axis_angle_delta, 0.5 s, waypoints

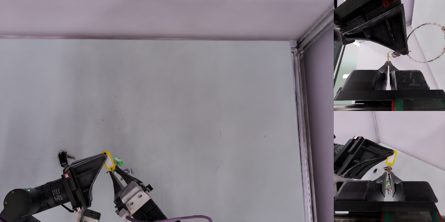R 334 -19 223, 75 66 -2, 66 -75 0, 13. L 359 5 265, 35 -94 0, 30 11 -95, 2. Camera 322 -140 1016, 20 0 -98, 2 -100 0

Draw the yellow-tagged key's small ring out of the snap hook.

right position: 0.0 0.0 0.0; rotation: -0.40 0.49 -0.77 0.1; gripper: 1.2
left position: 0.0 0.0 0.0; rotation: 0.38 0.92 -0.12 0.1; gripper: 0.0
